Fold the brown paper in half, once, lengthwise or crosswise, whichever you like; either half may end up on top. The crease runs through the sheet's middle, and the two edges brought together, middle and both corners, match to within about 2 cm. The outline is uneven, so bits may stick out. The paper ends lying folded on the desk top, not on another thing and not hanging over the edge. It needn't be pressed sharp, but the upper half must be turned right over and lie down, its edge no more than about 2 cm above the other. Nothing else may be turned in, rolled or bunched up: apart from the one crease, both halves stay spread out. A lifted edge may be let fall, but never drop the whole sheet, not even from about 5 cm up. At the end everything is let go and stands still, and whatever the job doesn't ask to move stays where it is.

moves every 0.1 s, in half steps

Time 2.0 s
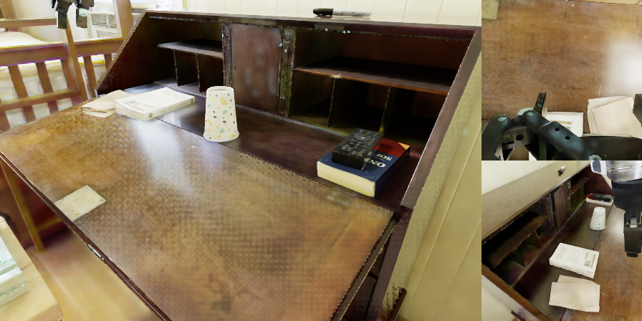C529 R403521442490596473420509559088e369412357

R503512520504484501462
R507526537507468502462
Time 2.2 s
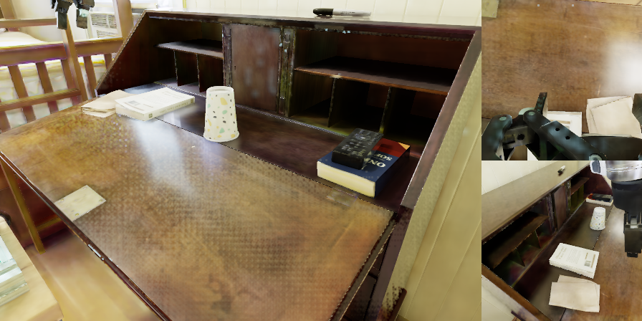C529 R403521443490596473418508557082e369412357

R511542561511454504464
R514552575511446504474
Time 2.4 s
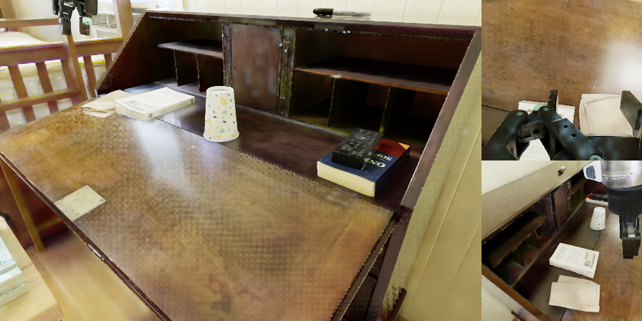C529 R403524447493597475412505547062e370413359

R516556585511446504483
R518556592511448504493
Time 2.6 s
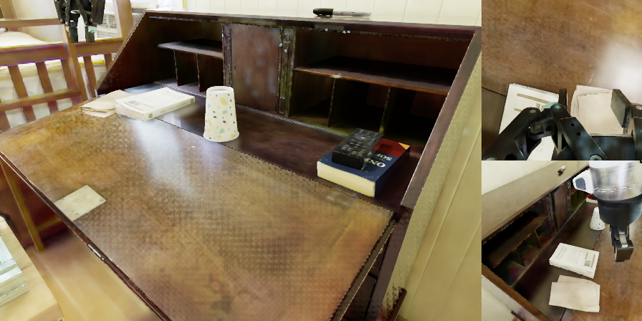C529 R404527451495597477408504538050e372413362

R517544578509460502500
R517544580509460502500
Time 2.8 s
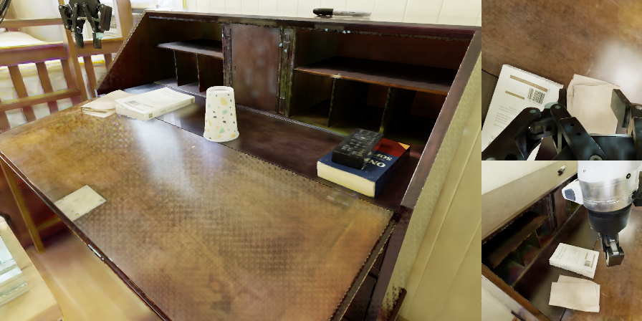C529 R404531456496598479404502527050e375414367

R518544584509456504500
R514536575509462502500
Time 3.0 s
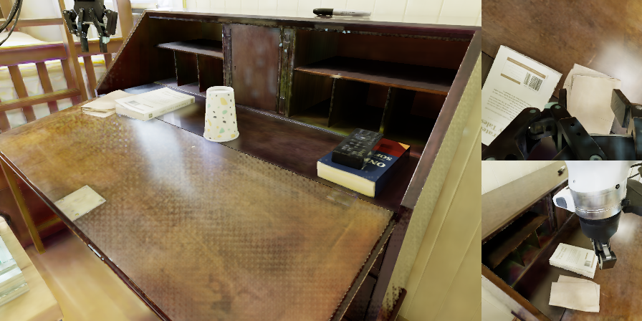C529 R406535461498598481402501517050e377415371

R515542579509462502500
R514546583511458504500
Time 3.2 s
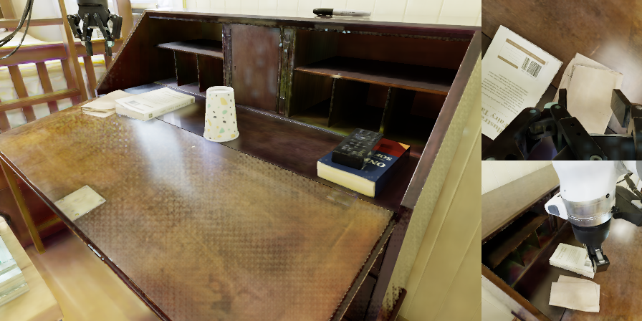C529 R406538465499598482400500508050e379417374

R514538575509464502500
R514542577509460504500
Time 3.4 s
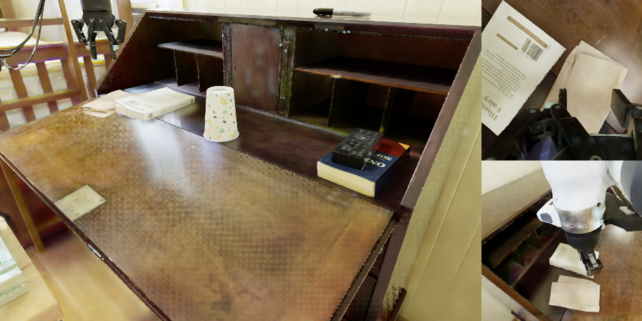C529 R407542471500599485400499496050e382419379

R515542579511456504500
R512532567509464502500
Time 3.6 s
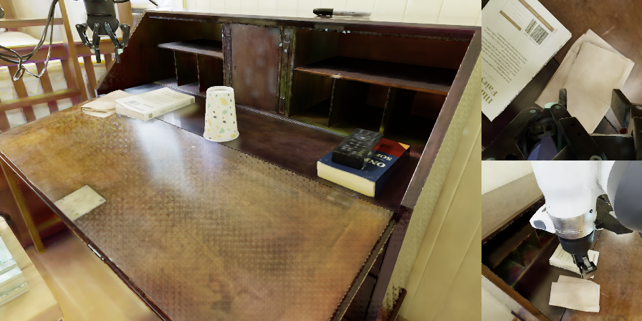C529 R408545476500599487401499486050e384421382

R511532563509464502500
R510526557509464502500
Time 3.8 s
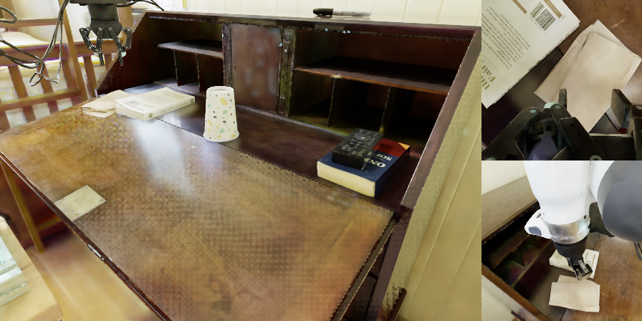C529 R409547479501599489403498478050e385422385

R509524555509464502500
R508516543507474502500
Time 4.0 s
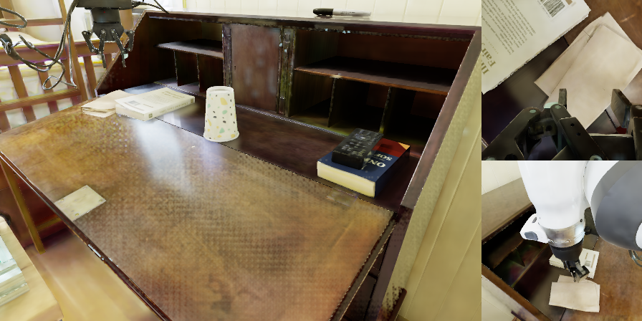C529 R409549482501600491405498470050e386424387

R509514539509470502500
R508512535509468502500
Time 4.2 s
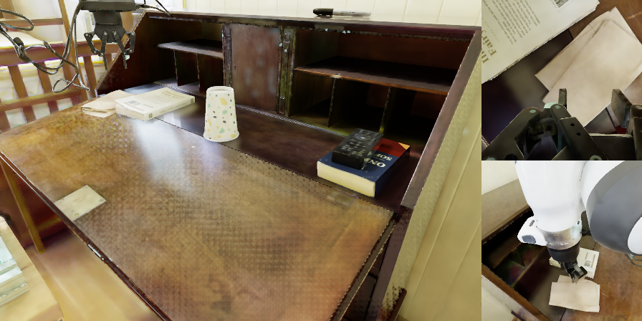C529 R409550484501600492407498463050e387425388

R510510533511466502500
R508508527509476502500
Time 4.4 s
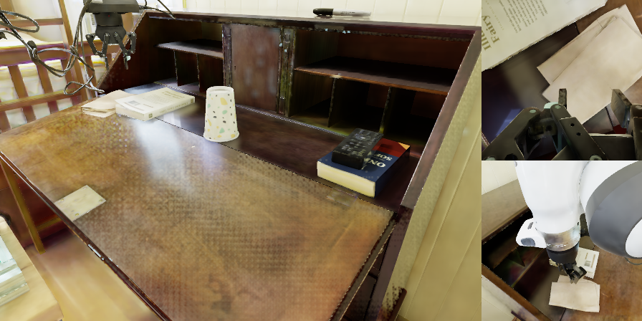C529 R409551486501600494410498456050e388425389

R508506525509472502500
R508508525511466504500
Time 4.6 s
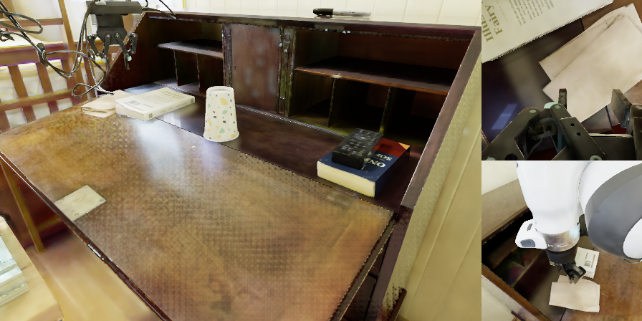C529 R409552487501600496413499450050e388425389

R508506525511464504500
R509508520509476502500
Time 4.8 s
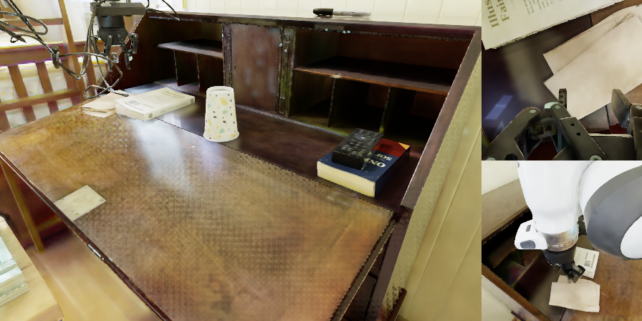C529 R410552488500600498417499444050e389426389

R506508517504486501500
R506506515504492501500
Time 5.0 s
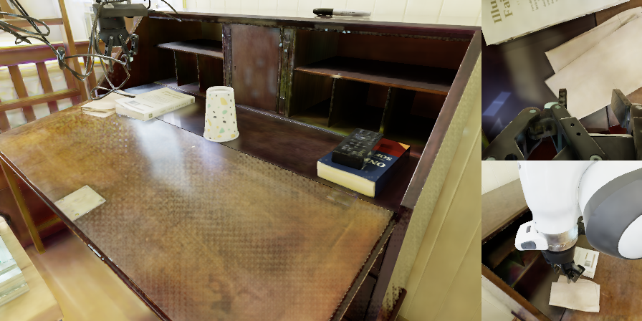C529 R410553489500600498419499441050e389426389

R503502514504494499500
R505500513
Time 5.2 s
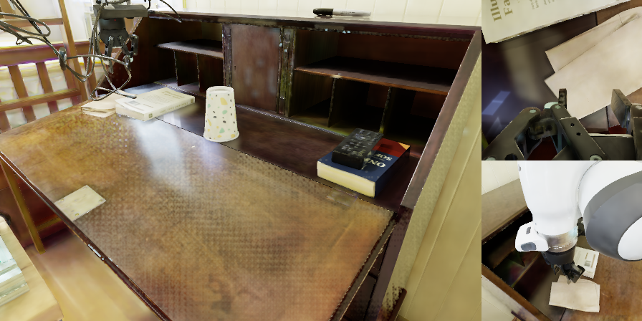C529 R410553489500600499420499440050e390426390

R505498513
R505498511
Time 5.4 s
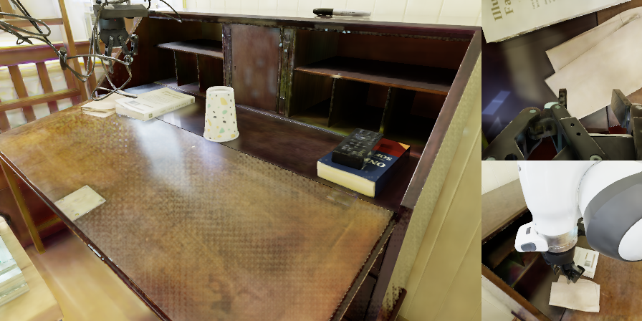C529 R410553489500600499420500440050e390426390

R505498511
R504498509
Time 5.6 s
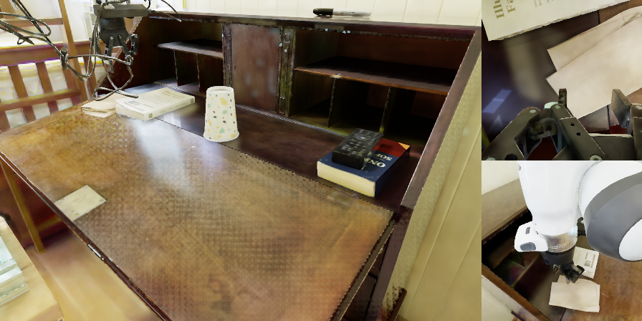C529 R410553490501600500420500439050e390426390

R506500507
R503500505
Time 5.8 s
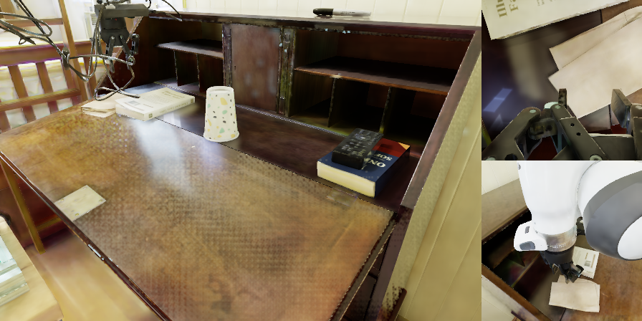C529 R410553490501600500421501439050e390427390

hold
hold
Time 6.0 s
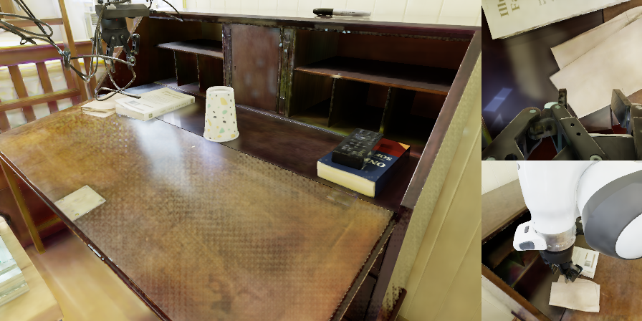C529 R411553490500600500421500439050e390427390

hold
hold
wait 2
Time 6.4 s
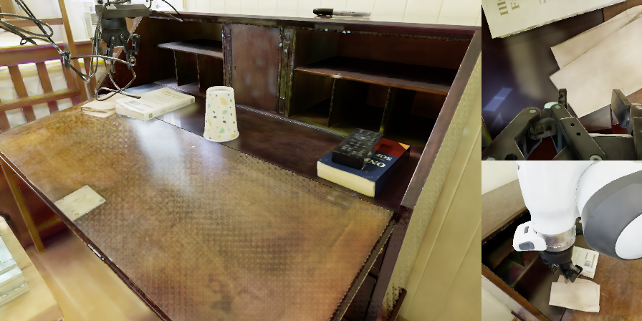C529 R410553491500600500421500439050e390427390

R498508509498490500482
R498518519498478500482
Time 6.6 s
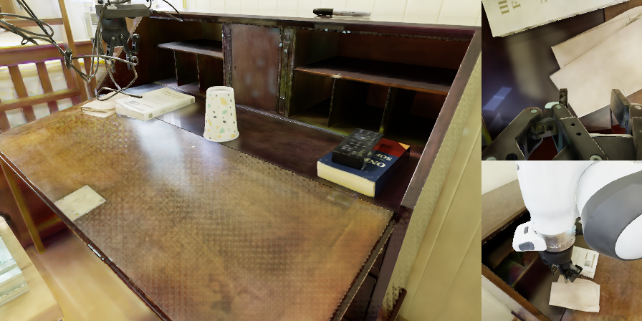C529 R410553491501600500422501437043e391427390

R495532532498468500484
R495544540499464502494
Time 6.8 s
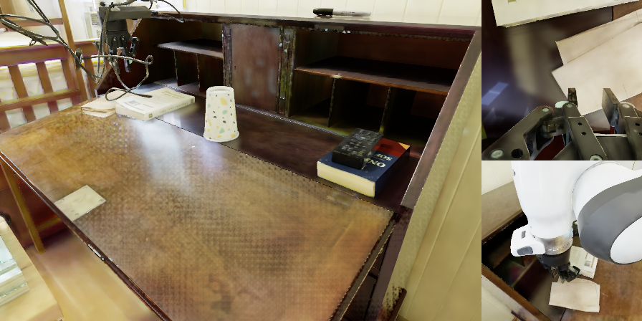C529 R410555492501600500426501432032e391428391

R494556543499462502500
R494562545499460502500
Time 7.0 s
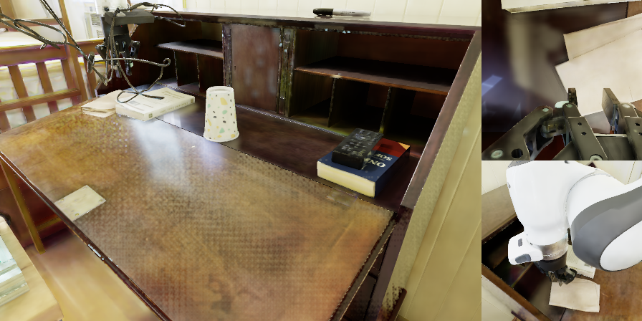C529 R410558495500600500433500425032e393431394

R495562538500462502500
R495556532500466500500
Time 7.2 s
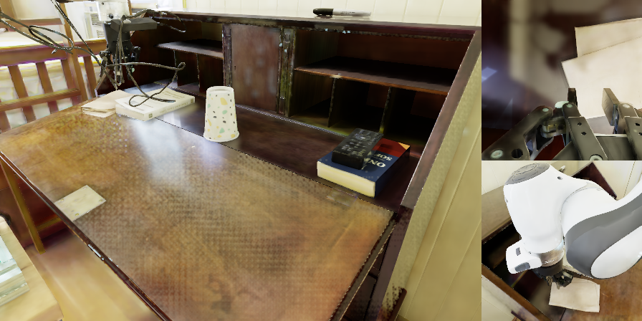C529 R410564498500600500443500418032e396435398

R496546526500472500500
R496538519500474500500
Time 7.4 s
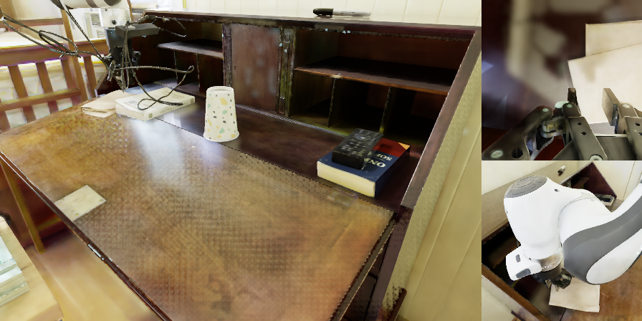C529 R410567499500600500449500414032e397437400

R497530515500476500500
R496524511500478500500
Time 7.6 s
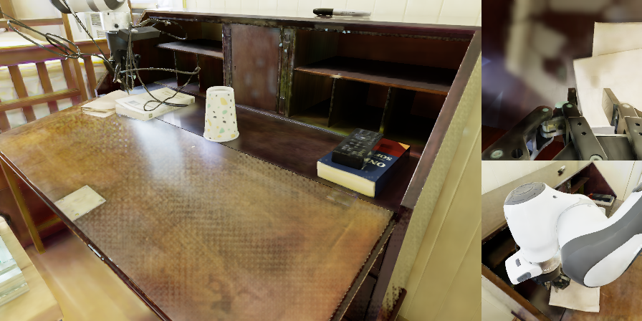C529 R410569500500600500453500412032e398439401

R496520509500480500500
R498520507500476500500
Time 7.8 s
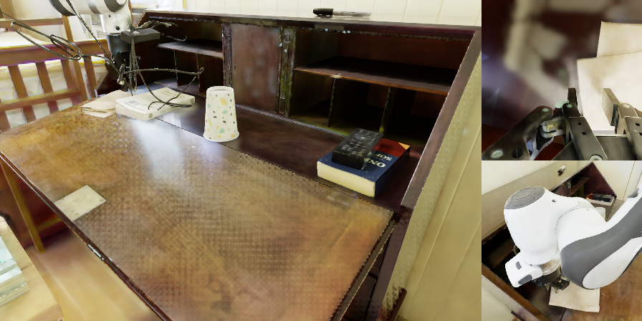C529 R409571500500600500459500409032e399440402

R497520505500472500500
R497516503500476500500
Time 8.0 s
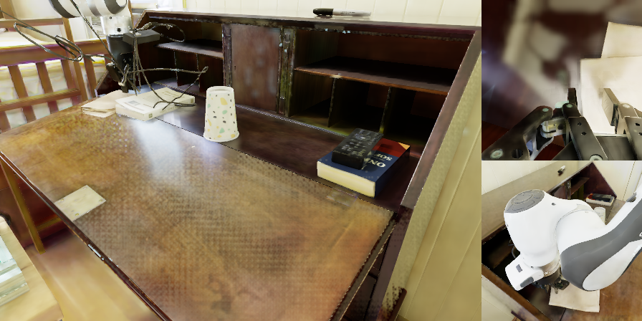C529 R409572501500600499466500406032e399441403

R499514502500484500500
R499512502500492500500
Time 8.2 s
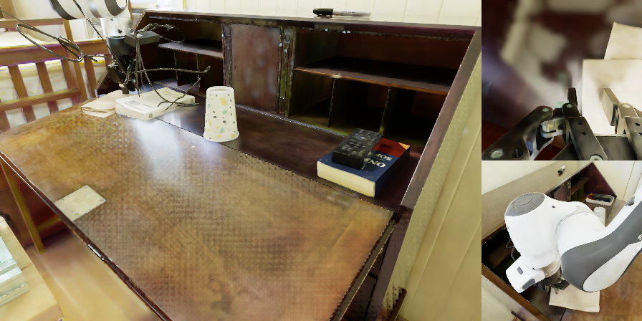C529 R409573501500600499470499405032e399441403

R499508502
R499506502
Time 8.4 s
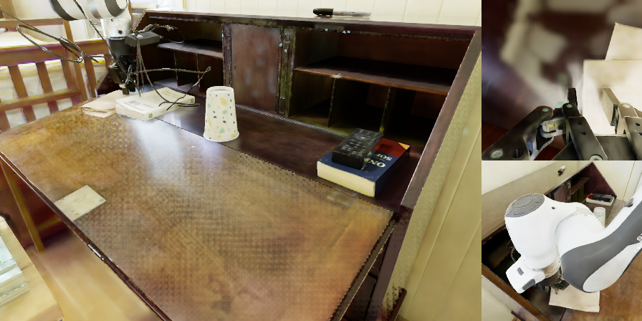C529 R409573501500600499470499404032e399442403

R499504502
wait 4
R498502500500500500469
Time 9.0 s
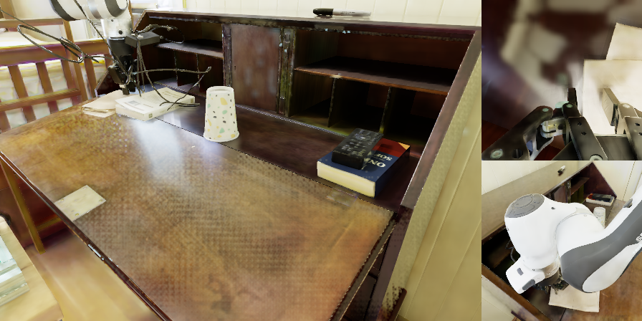C529 R409574501500600499471499404031e400442403

R498502500500500500469
R498502500500500500471
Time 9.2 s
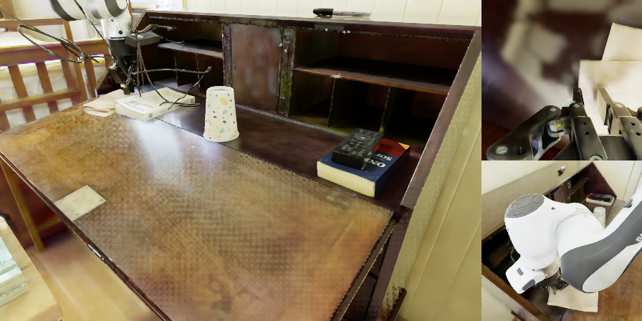C529 R409574501500600499471500404020e400442403

R500502498500500500480
R499502496498500500490
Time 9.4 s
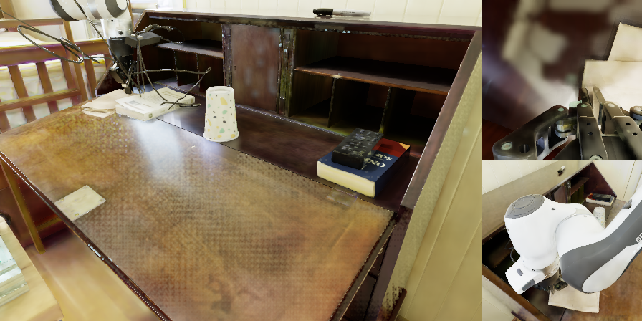C529 R409574501500600500471500404009e400442404

R499500496498500500492
R499500496498500500492
R499500496498500500492
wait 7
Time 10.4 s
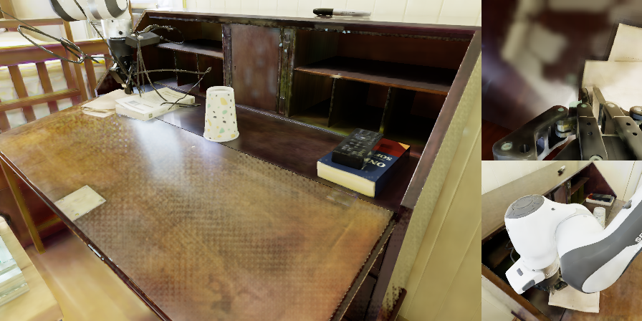C529 R409574501500600500471500404009e400442404

hold
R499480496
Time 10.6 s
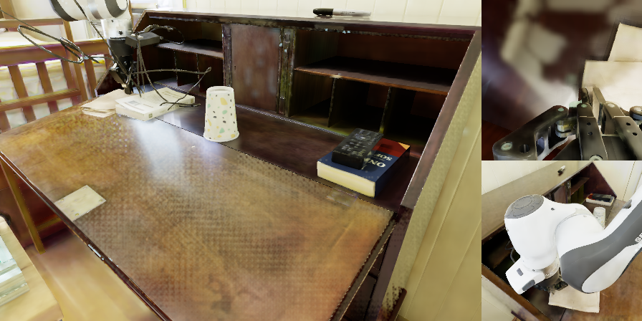C529 R409574501500600499471499404009e400442404

R499460496502500500492
R493428489504504499492
